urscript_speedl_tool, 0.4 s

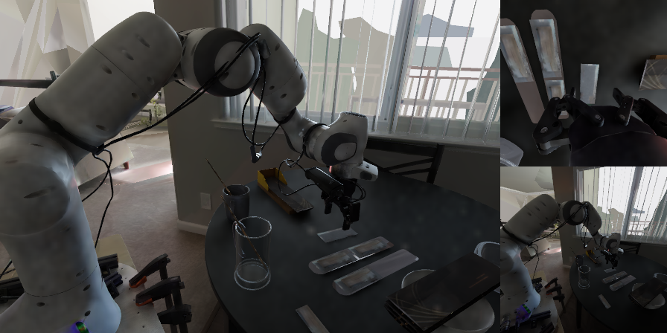R 275 517 769, -1 100 0, -37 -1 93, 89. Camera 562, 0 39 92, 100 -1 0

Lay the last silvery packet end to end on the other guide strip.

speedl(in_tool([-0.002, -0.001, 0.001, 0.01, 0.01, -0.01]), a=5)
rq_move(0)
